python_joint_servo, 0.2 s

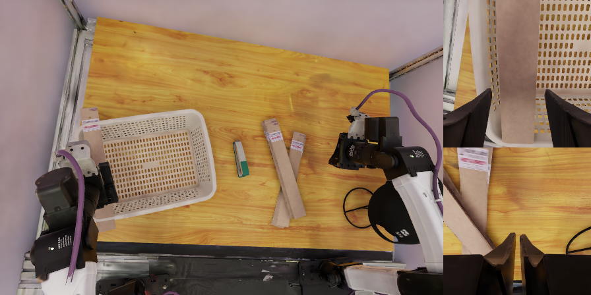R joints 3 104 88 -61 2 7, 357 -292 125, 22 -3 -97, -8 -100 2, 4. L joints 16 76 58 -40 3 5, 299 382 135, 52 8 -85, 18 -98 1, 57. Camera 302 198 827, 13 -19 -97, -2 -98 19
right.servo_j([0.051, 1.812, 1.536, -1.066, 0.036, 0.130])
right.gripper.move(0.004)
left.servo_j([0.271, 1.331, 1.011, -0.698, 0.052, 0.080])
left.gripper.move(0.057)

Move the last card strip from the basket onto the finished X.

left.servo_j([0.261, 1.350, 0.982, -0.647, 0.042, 0.076])
